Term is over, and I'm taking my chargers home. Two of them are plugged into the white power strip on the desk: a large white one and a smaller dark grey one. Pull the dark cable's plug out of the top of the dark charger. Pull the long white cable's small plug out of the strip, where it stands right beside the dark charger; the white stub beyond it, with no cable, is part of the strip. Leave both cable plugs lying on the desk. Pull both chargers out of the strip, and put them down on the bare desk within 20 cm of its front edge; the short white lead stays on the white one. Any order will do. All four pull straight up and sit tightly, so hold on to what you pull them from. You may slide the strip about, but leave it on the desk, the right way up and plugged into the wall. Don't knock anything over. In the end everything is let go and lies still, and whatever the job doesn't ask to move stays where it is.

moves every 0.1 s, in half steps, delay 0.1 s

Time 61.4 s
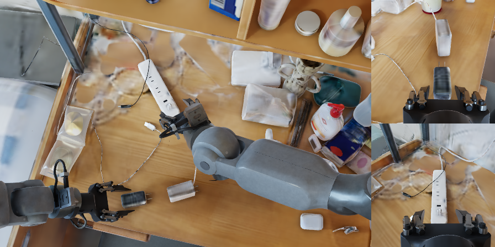C574 R491814349465577553585501553066e591720270 L463833288570571514520499402055e354714266

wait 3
L487478499
L472458496
L457438493
L453424491
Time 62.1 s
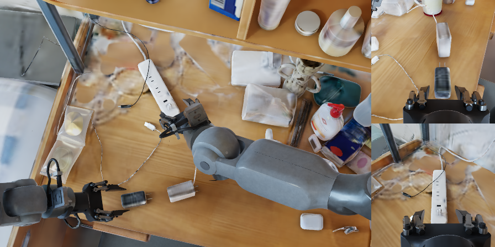C574 R491814349465577553585501553066e591720270 L459828288569571514520499402055e351708262

L457426492
L463434492
L480462494
L496486499
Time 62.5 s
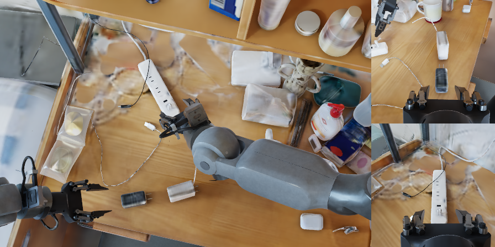C574 R491814349465577553585501553066e591720270 L450815286569571514520499402055e346696251

hold
hold
hold
hold
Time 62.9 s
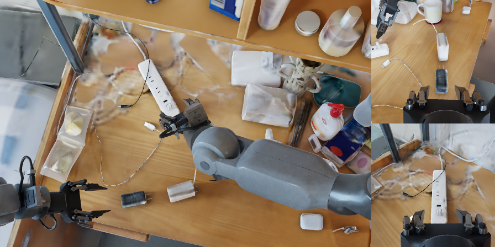C574 R491814349465577553585501553066e591720270 L450813286570570514520499402055e346695250

hold
hold
hold
hold
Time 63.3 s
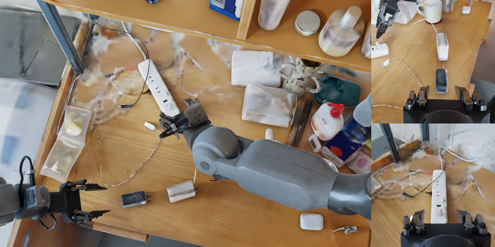C574 R491814349465577553585501553066e591720270 L450813286570571514520499402055e346694250

hold
hold
hold
hold
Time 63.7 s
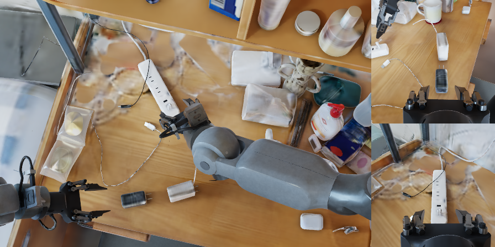C574 R491814349465577553585501553066e591720270 L450813286570571514520499402055e346694250

hold
hold
hold
hold
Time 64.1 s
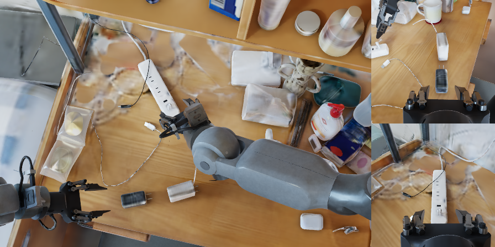C574 R491814349465577553585501553066e591720270 L450813286570571514520499402055e346694250

done
